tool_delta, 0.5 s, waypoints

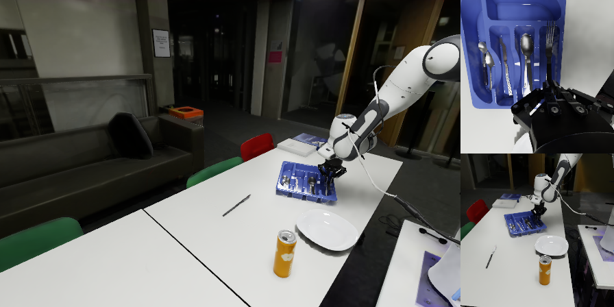R 498 550 970, 7 98 17, 96 -2 -29, 12. Camera 638, 1 40 92, 100 -3 0

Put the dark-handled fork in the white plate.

R319497455501492500488
